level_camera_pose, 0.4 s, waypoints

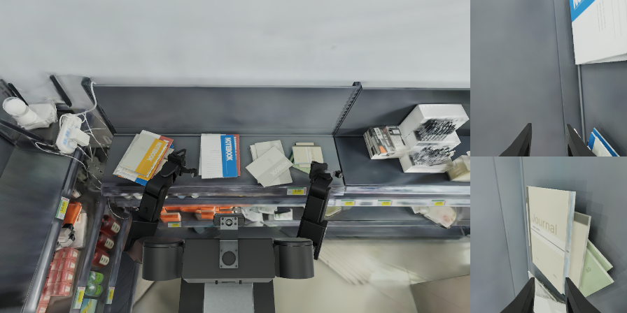R 407 1162 627, -1 56 83, 0 83 -56, 26. L -205 1087 638, 32 31 90, -12 95 -29, 29. Camera 1238, 2 87 50, 100 -3 0
R602790407499556583500583444026 L449772410532531590488595471029

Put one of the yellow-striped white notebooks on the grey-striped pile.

L414776417519547586489588454030
